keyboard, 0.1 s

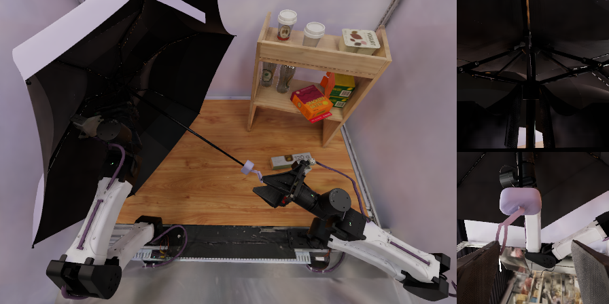R 90 536 213, -84 -14 52, -17 99 -1, 78. L -320 423 463, -46 -17 87, 16 -98 -11, 18. Camera 855, -1 86 51, 100 1 0

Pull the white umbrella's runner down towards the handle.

R> a2 r2 s1 L> r1 x18
